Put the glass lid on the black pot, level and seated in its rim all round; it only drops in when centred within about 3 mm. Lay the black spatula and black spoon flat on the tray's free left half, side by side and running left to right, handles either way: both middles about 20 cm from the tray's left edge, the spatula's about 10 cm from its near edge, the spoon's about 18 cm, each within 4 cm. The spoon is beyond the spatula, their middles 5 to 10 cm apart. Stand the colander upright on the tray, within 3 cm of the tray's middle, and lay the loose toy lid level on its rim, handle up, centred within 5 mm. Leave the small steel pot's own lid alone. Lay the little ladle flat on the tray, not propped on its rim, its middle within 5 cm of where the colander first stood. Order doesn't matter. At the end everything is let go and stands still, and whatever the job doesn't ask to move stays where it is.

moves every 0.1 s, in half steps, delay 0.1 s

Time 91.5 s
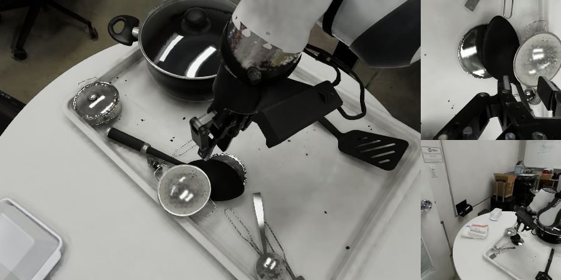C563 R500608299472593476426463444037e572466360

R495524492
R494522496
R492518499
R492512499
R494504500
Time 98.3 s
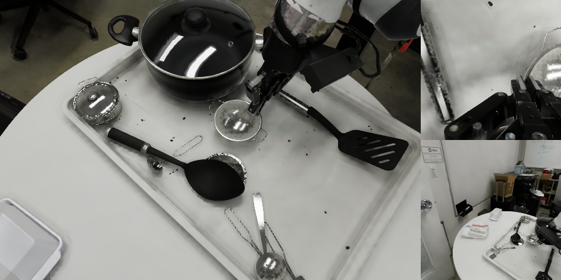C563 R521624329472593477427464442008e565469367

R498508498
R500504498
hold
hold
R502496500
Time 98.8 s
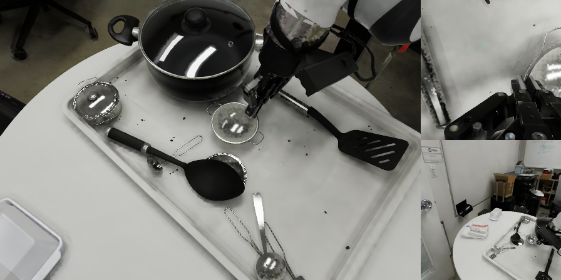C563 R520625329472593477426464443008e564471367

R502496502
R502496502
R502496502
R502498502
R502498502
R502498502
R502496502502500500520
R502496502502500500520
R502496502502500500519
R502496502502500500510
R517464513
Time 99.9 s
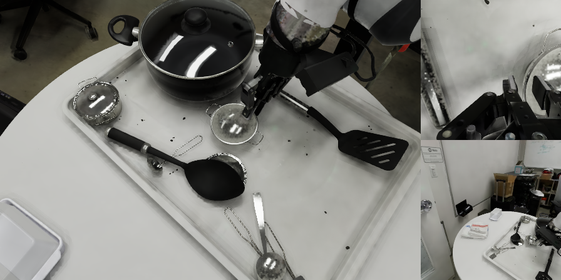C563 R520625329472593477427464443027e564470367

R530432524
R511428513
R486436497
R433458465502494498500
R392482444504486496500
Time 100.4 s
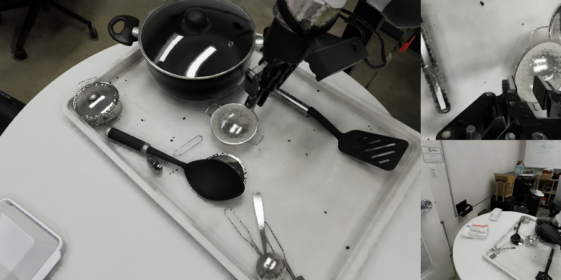C563 R520617329471593476428462442028e566464369

R354496427506480496500
R327504419504478496500
R316512425504476496500
R311524434504474496500
R322534459504464496500
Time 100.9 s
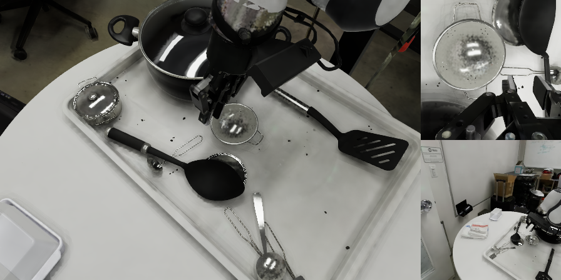C563 R495611317476594476435465432028e563464373

R336538478502456494500
R366542500500456494500
R389540516500462494500
R428536509498474496500
R462530497498486496500
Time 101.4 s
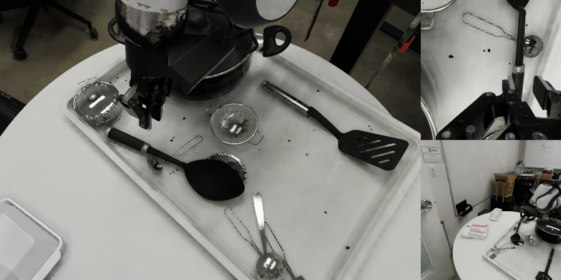C563 R470612317484595473454469417028e552476382

R487526483498494496500
R499522480
R501518484
R497518490
R496516494
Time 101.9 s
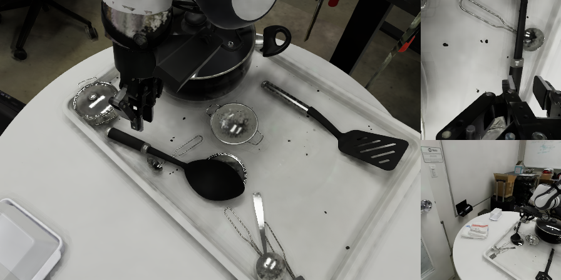C563 R468614316486595472457468415028e550481385

R496512496
R498508498
hold
hold
R502496500
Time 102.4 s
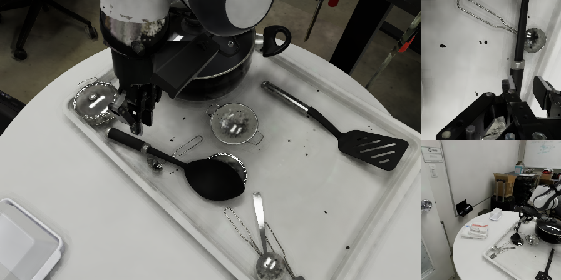C563 R467616316486595472457469415028e549483385

R502496502
R502496502
R502496502
R502496502
R502498502
R502496502
R502498502
R491524491500500500518
R478550478500498500518
R476570472500498500515
R478584468500498502506
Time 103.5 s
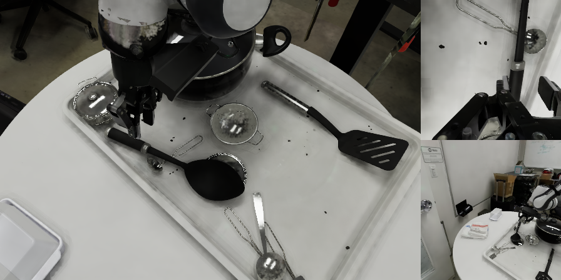C563 R466618315488595472457470415043e549485384

R484576475
R489562483
R489546489
R487534493
R488522495
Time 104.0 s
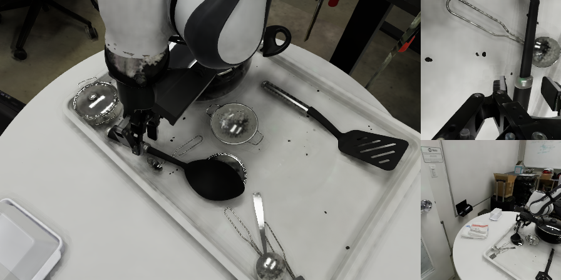C563 R467628312489595472456470415046e549496382

R488516495
R488514497
R490512497
R492512499
R492512499
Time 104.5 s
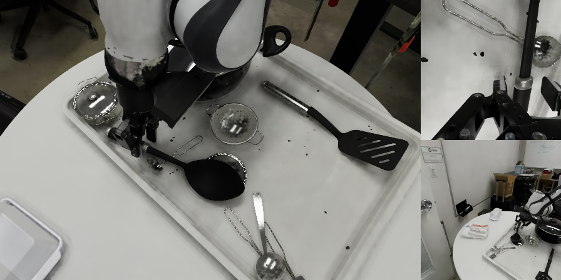C563 R466629311488595472457469415046e549498382

R494512498
R494508496
R496504496
R496500498
hold
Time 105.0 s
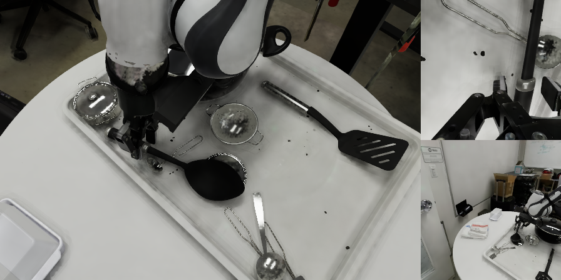C563 R465631311487595473458470415046e550500381

hold
hold
hold
hold
hold
hold
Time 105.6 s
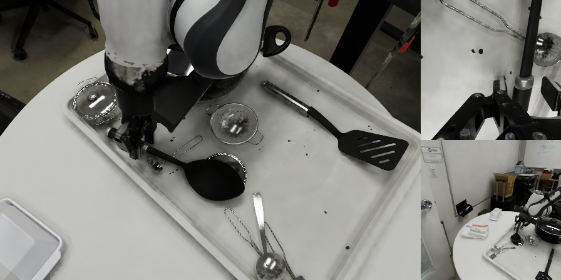C563 R464630311486595472458469415046e550500380

hold
R504500502498502498460
R504500502498502498460
R504500502500500500460
R504498502500500500467
R504498502500500500476
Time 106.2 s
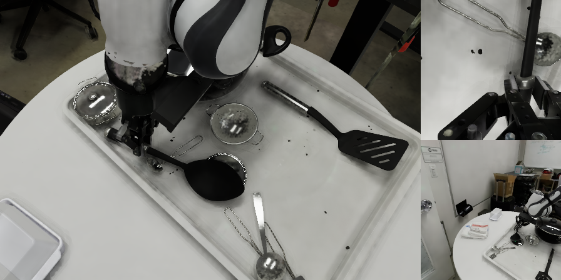C563 R464630311486595472457469415023e550500381

R504498502500500500478
R512486501497500492478
R522476500495500486478
R532464502493500482490
R540452505493498480490
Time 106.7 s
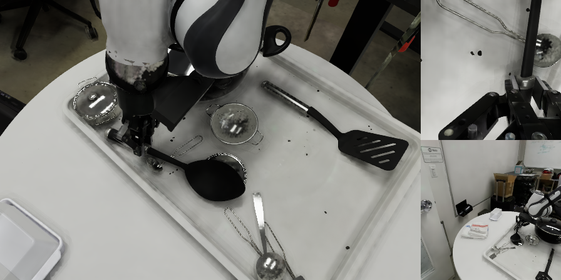C563 R465630311487595470456468416022e549499381

R559436508495498482490
R575424510497498486490
R606424494501504492490
R629428478504512496490
R654438465506520500490
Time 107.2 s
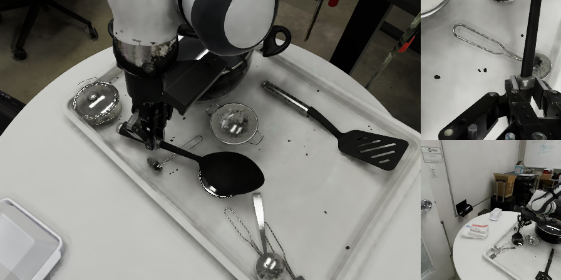C563 R474623310493594467454467417022e549488384

R667446459508526501490
R676448489510528503490
R676448517510530505490
R665448556508530505490
R655448585508528503490
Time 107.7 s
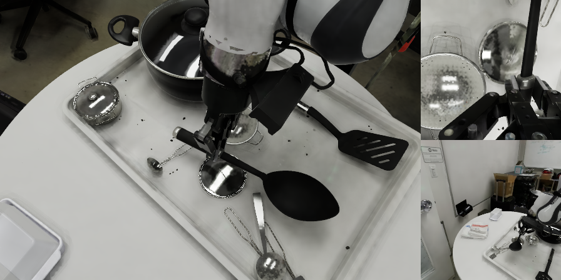C563 R504618303487594470445468423022e560471372

R642450602506526504490
R632454606504524502490
R617466594504522502490
R604480577502520502490
R569518535500518502490
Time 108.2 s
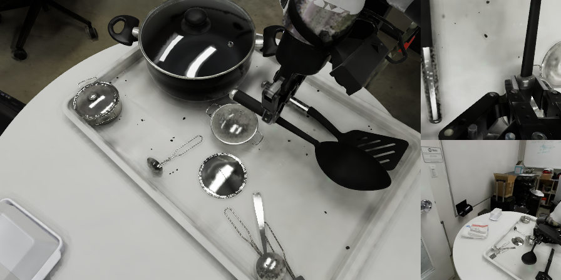C563 R529615322480595476436469429022e569460368

R540552499500514502490
R514576473498510500490
R497596462496508500490
R489586461496506500490
R485572465494506502490
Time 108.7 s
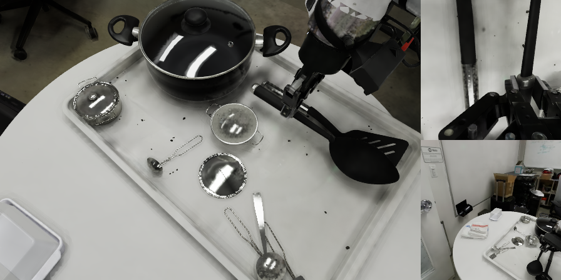C563 R538623327479596479433471432022e570464364

R486546467494506502490
R488526467494504502490
R488512467496504500490
R490506467
R490504469
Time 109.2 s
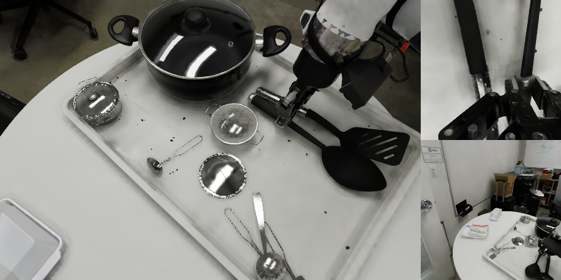C563 R537629326478595479433470432022e568472362

R492504471
R494506476
R499508484
R501508492
R502506498
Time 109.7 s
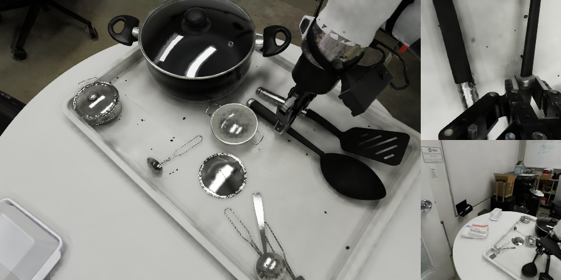C563 R536629322477595478432468434022e569472360

hold
hold
hold
hold
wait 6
R500496502498498500514
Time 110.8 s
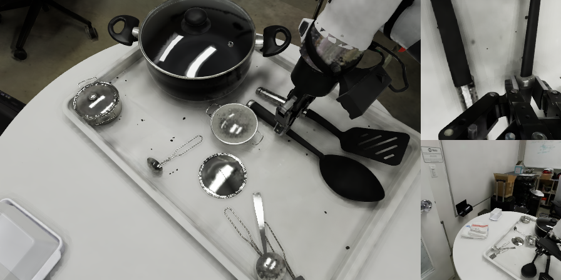C563 R536630322478595478431469434022e569473360

R500496502498498500514
R500496502498500500514
R500496504500500500508
R511464513
R524434524
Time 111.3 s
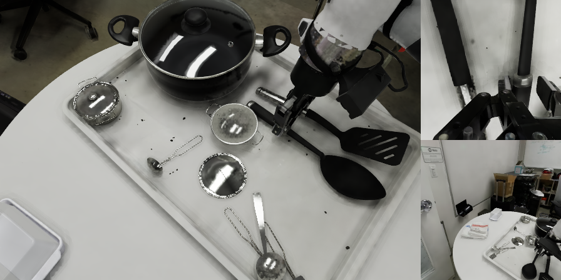C563 R536630322478595478432469434036e569472360

R507430508
R487434487
R446456452503508492500
R414478424511516483500
R378488401516524479500
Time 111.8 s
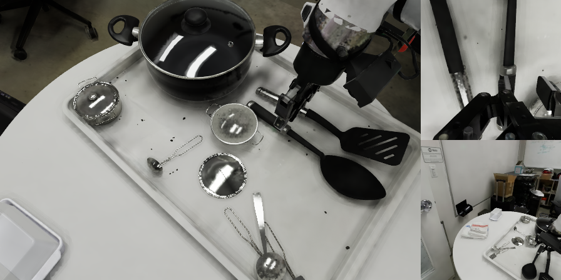C563 R534622321480596479431471434036e572465362

R360490376518526479500
R374484373518528477500
R389484382520530476500
R415496408516526479500
R431506429515522483500
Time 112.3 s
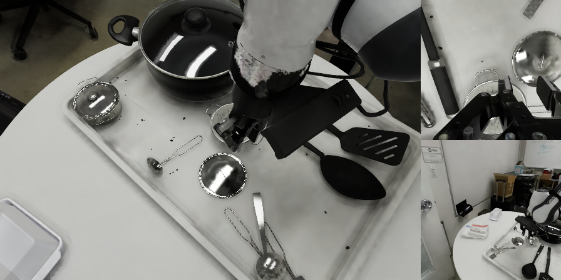C563 R512614306495600494418492444036e579465355

R458520449509514491500
R477528462506508496500
R494528468
R502526472
R504518472
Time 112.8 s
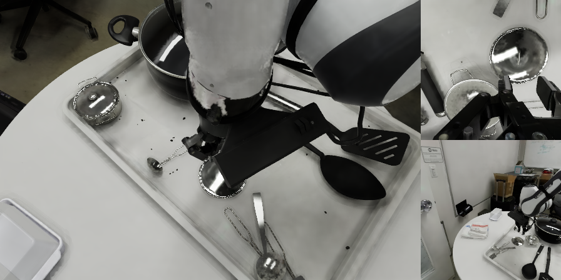C563 R505614301501600499413500451036e578472353

R504514474
R502510476
R503508484
R501506492
hold
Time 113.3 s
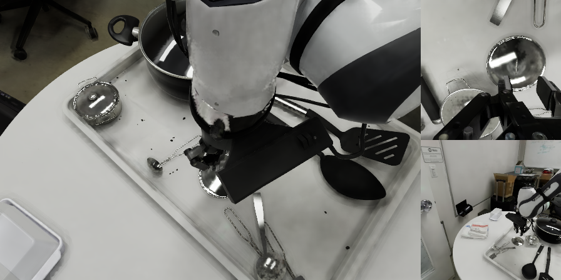C563 R506616298500600500413500450036e579475351

hold
R498498502
hold
hold
hold
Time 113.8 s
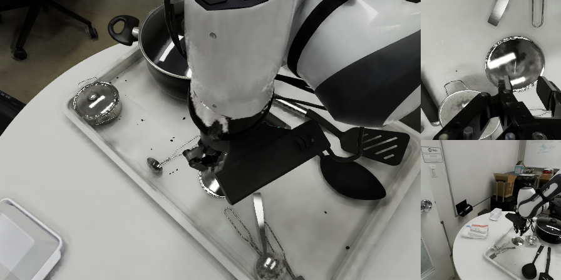C563 R505616298500600500413500451036e579476351

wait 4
R498524496498502500480
R491552493498506500480
R493574492498506500483
R494588494498504500493
R494576496
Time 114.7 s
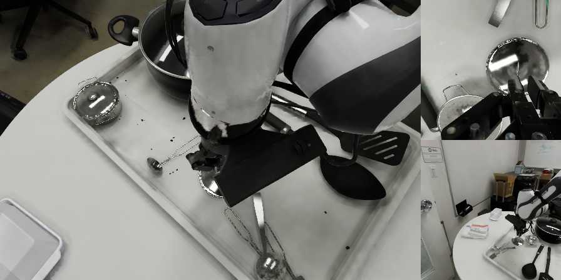C563 R506621298501600500412501452015e578479350

R494558494
R491540493496504504500
R491530491496504504500
R489520489496504506500
R489514489494504506500
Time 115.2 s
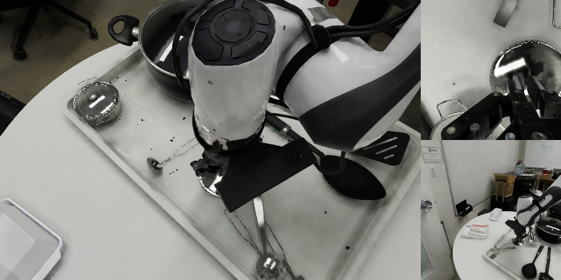C563 R507630300503600501412503452015e577486349

R489512489494504506500
R489510491496504504500
R491510491496502504500
R491508493496502504500
R491508493496502504500
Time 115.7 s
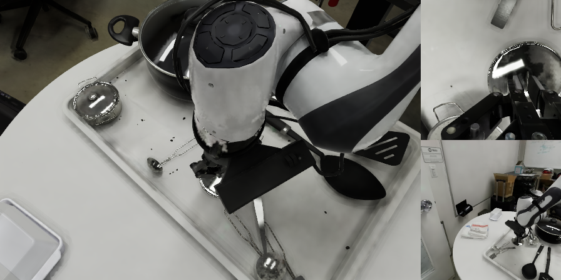C563 R506630299502600500412501452015e577487349

R494506496
R496504498
hold
hold
hold
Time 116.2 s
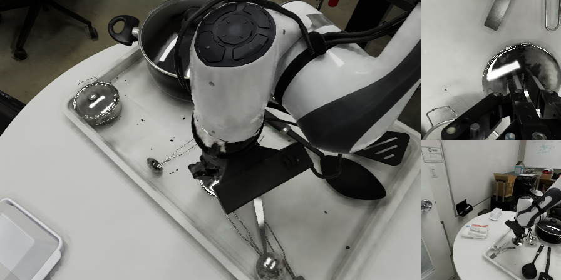C563 R505631298500600498412499453015e576488350

hold
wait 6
R502502502502500500484
R502502502502500500484
R502502502502500500487
R504502502
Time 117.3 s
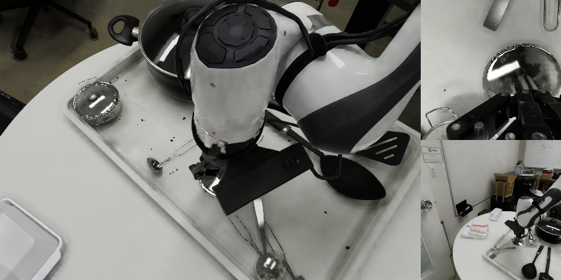C563 R505631298500600499412499453002e576488350

R504502502
R504502502
R502498494
R497492488
R496480478
R496468468
R496432468
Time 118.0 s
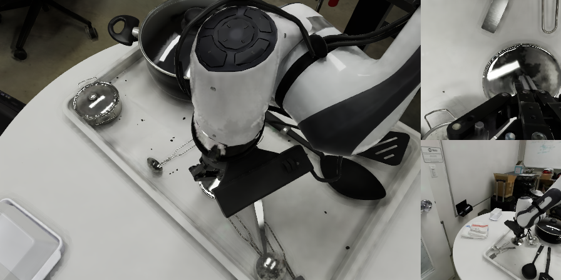C563 R505631297500600499411499454002e576488350

R496400470
R502380496
R509370519
R527394568
R542424607
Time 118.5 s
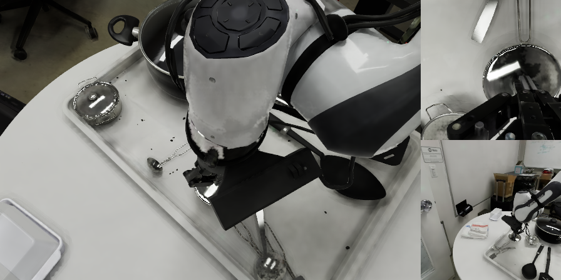C563 R503620292498600498411498454002e578483349

R552450637
R553466646
R548474639
R546476627494498498498
R534484586492498497498
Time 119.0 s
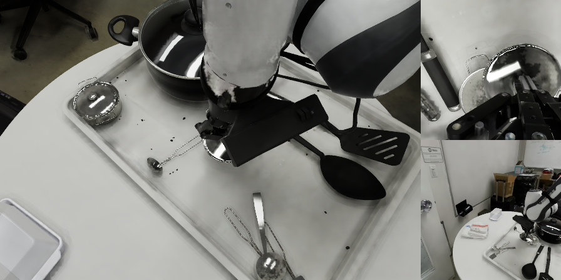C563 R508619314499600503411500454002e579471353

R524494552492498497498
R516494523492498497498
R511494507492498499498
R508492503492498499498
R508492503492498499498
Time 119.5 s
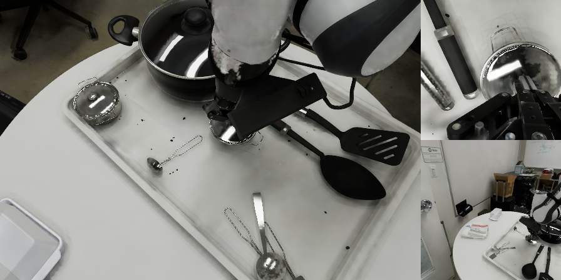C563 R511622322500600502411501454002e577469355

R508490503492498499498
R508490503494498500498
R508490503494498500498
R508490503494498500498
R510490503494498500498
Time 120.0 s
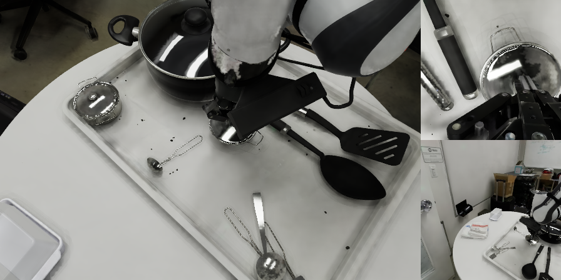C563 R511622322500600501411500454002e577469355

R510490505
R510490503
R510490503
R508490503
R508490503
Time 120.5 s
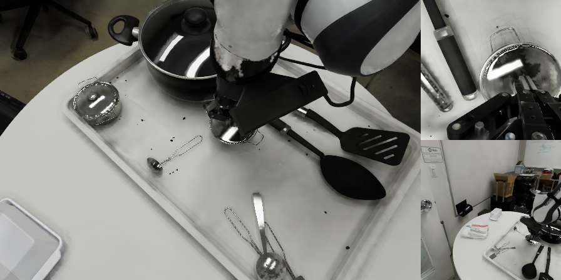C563 R511622322499600500411499454002e577468356

R504490504
R500490502
R496490500
R492490499
R492492497
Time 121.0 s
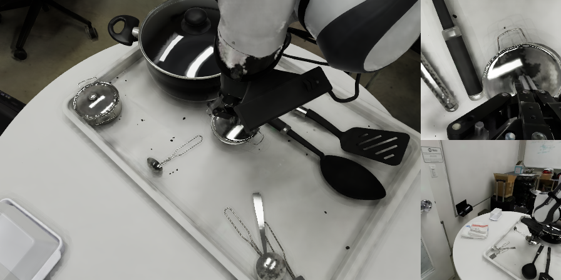C563 R513621323500600499412500453002e577467356

R494494498
hold
hold
hold
hold
R500502500500500498514
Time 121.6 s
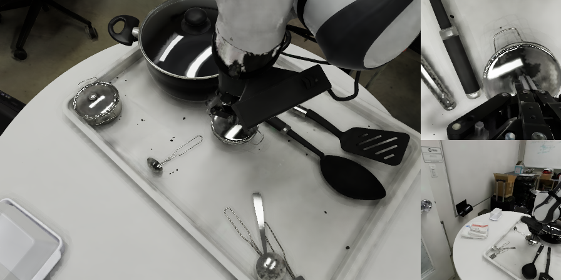C563 R512620322500600499412499453002e577466356

R500502500500500498510
R500502500500500498508
hold
R502474500
R502446502
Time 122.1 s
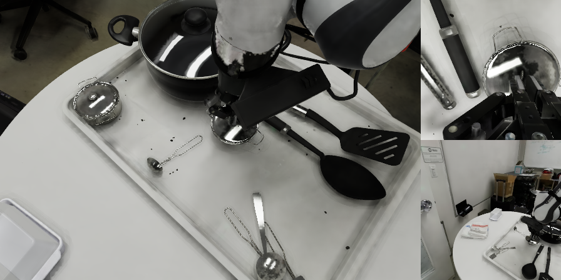C563 R512620323500600499412499453011e577466357

R485432491
R467428484
R461448483502476500500
R461472483504454502500
R461496485506434502500
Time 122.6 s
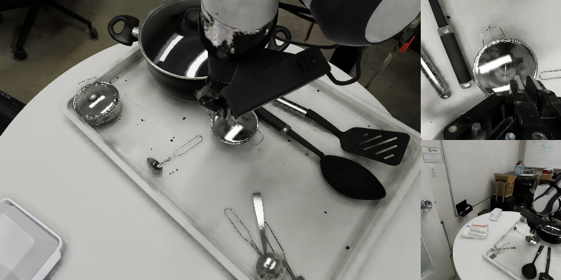C563 R508610320500600496414498450011e577461359

R461512487506426502500
R455522483504422500500
R448530480504420500500
R442536478504418500500
R440538476504418502500
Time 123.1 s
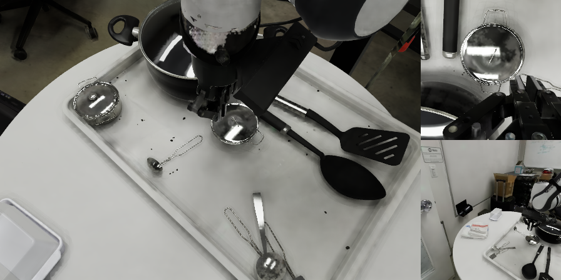C563 R502609318501600498445498416011e573463362

R442538476502418502500
R448536476502418502500
R452534477504418502500
R454534479504418502500
R454534479504418502500
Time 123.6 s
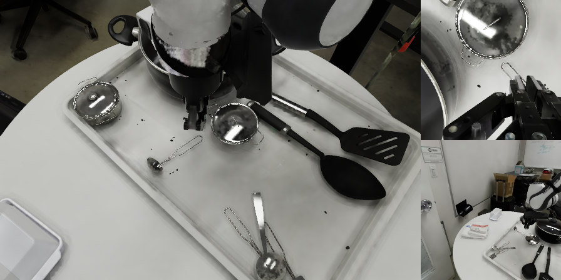C563 R494612315501600498493498400011e567469365

R454534479504418502500
R456534481504418502500
R459532485504420502500
R467530488502432502500
R473526490502442502500
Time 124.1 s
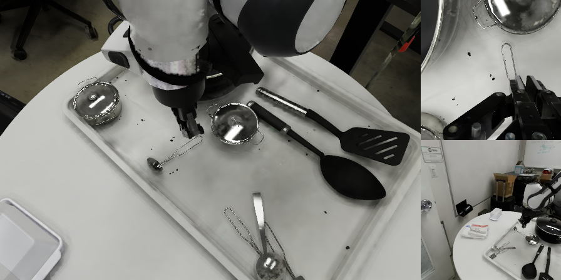C563 R488614312501600499543498410011e562474368

R481524493504462502500
R488522495504478502500
R492520495504490502500
R494520494504494502500
R494520496504496502500
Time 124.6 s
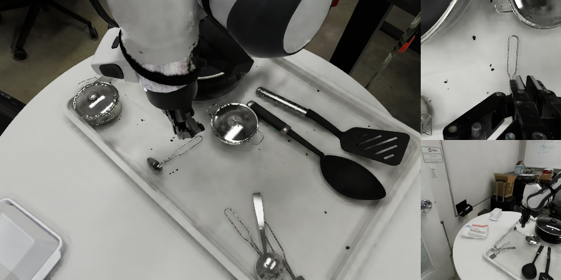C563 R486615312502600498559498419011e560477369

R494520496
R494518496
R496514498
R496508498
hold
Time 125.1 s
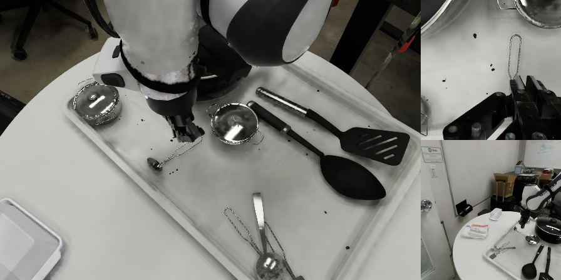C563 R485617311501600500561499421011e559479369

hold
R502494500
R502496500
R504496502
R504496502
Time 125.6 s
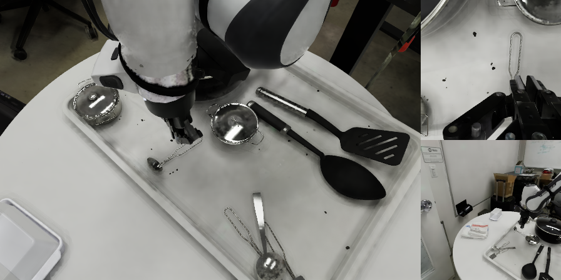C563 R485617311501600500560499420011e559480369

R502496504
R502498504
R502498504
R502496502
R498524500500498500520
R492550497500498500520
R492572499500498500517
R490588499500498500508
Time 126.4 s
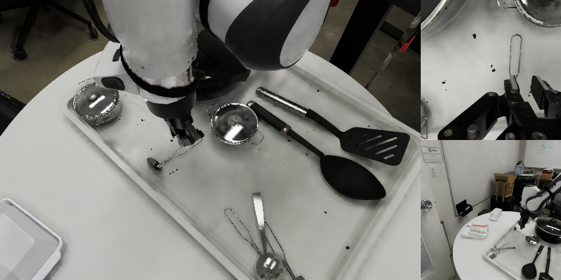C563 R485619311501600500560500420027e559482369

R492578499
R492562497
R490546495
R487534493496498504500
R485524491496498504500
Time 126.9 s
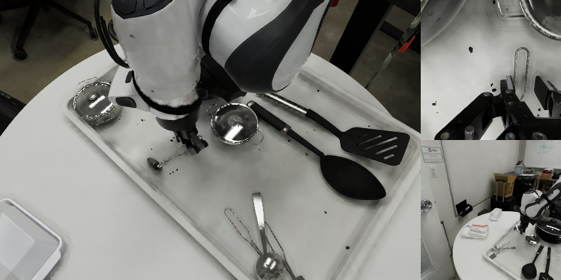C563 R487630313503600502560499420031e558490368

R485520489496498506500
R485516489496498506500
R485514489496498506500
R485514491496498506500
R485514491496498506500
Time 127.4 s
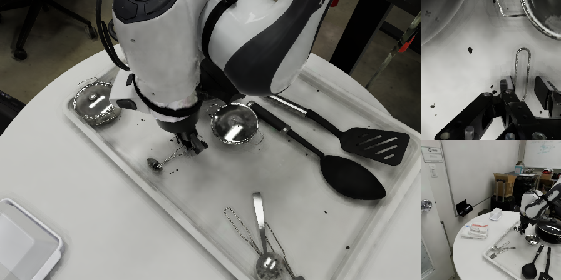C563 R487631313503600502560499420031e557491368

R487514493496498504500
R492510495
R494506496
R496500498
hold
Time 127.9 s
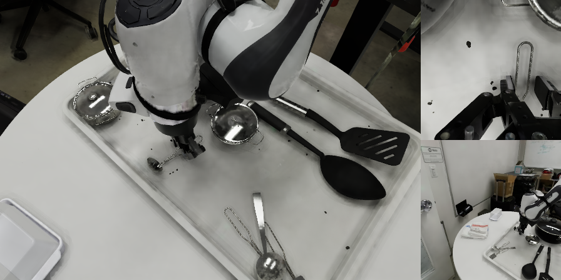C563 R485633312501600500560499420031e557493368

hold
hold
hold
R502500502500500500468
R502500502500500500468
